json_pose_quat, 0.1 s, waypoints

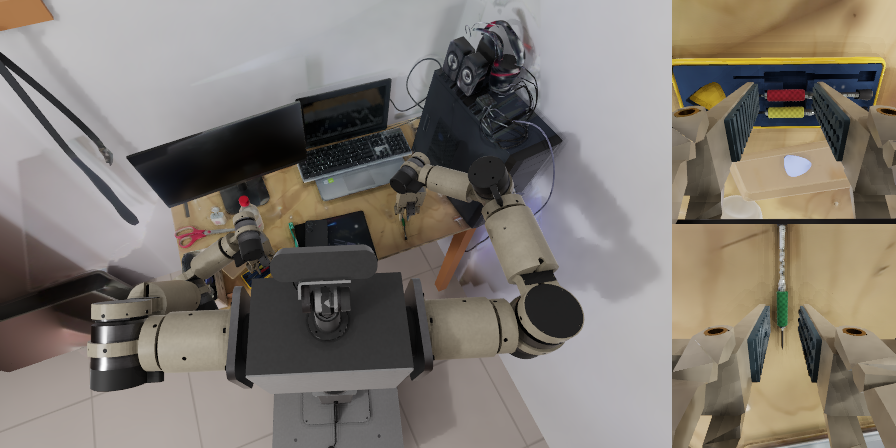R 490 -273 46, 0 0 -100, 0 100 0, 19. L 327 217 42, 0 1 -100, -58 81 1, 37. Camera -188 -18 1236, 49 -1 -87, -5 -100 -2
{"right": {"position": [0.490, -0.273, 0.046], "rotation": [0.001, -0.002, 1.000, 0.000], "gripper": 0.019}, "left": {"position": [0.327, 0.217, 0.042], "rotation": [0.001, 0.305, -0.952, -0.003], "gripper": 0.037}}

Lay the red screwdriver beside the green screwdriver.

{"right": {"position": [0.489, -0.273, 0.045], "rotation": [0.002, -0.002, 1.000, -0.001], "gripper": 0.020}, "left": {"position": [0.327, 0.217, 0.034], "rotation": [0.001, 0.305, -0.952, -0.001], "gripper": 0.036}}
